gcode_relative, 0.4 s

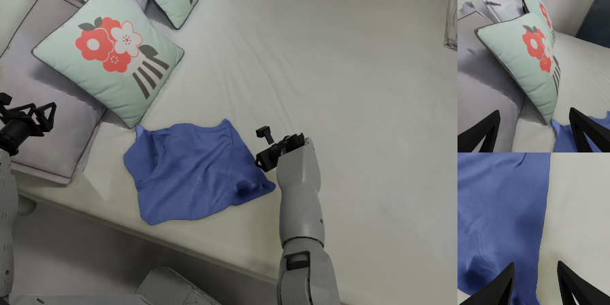R 666 67 62, -7 43 -90, 89 -38 -25, 46. L 359 645 326, 89 31 -33, 39 -89 24, 74. Base. Camera 238 -68 1109, 34 22 -91, 55 -84 0

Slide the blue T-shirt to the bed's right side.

T1 G91 G1 X-13.2 Y8.9 Z-37.9 A-1.0 B0.9 C0.1 S45.3
T2 G91 G1 X0.0 Y0.0 Z0.0 A0.0 B0.0 C0.0 S73.1
